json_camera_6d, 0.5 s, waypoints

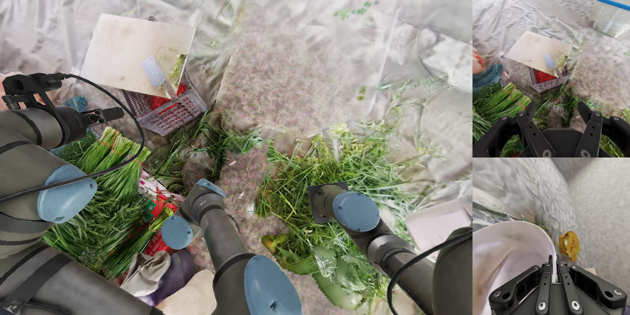R 751 261 500, 6 87 49, -55 43 -71, 9. L -353 -116 500, 3 -37 93, 98 -17 -10, 88. Camera 1049, -13 -12 -99
{"right": {"position": [0.751, 0.261, 0.500], "rotation": [0.834, 0.224, -0.505, -0.549, 0.435, -0.714], "gripper": 0.009}, "left": {"position": [-0.353, -0.116, 0.500], "rotation": [-0.195, -0.913, -0.360, 0.980, -0.171, -0.098], "gripper": 0.088}}

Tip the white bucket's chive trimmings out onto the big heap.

{"right": {"position": [0.794, 0.199, 0.481], "rotation": [0.710, -0.246, -0.660, -0.415, 0.611, -0.674], "gripper": 0.000}, "left": {"position": [-0.353, -0.116, 0.500], "rotation": [-0.195, -0.913, -0.360, 0.980, -0.171, -0.098], "gripper": 0.088}}
